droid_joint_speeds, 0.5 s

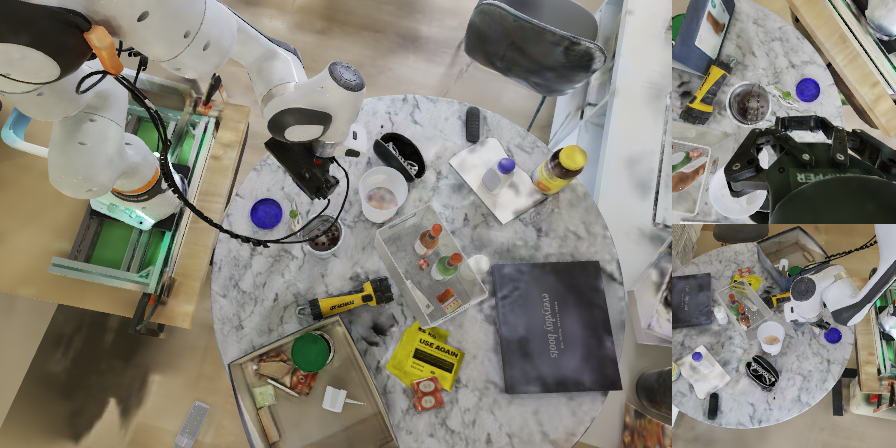R joints 11 0 4 -149 -15 134 -25, 352 64 175, -22 -26 -94, -79 61 2, 72. Camera 498 -303 1166, -5 28 -96, 98 19 0

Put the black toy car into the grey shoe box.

[-0.18, 0.04, -0.18, 0.03, -0.19, 0.10, -0.33, 0.64]
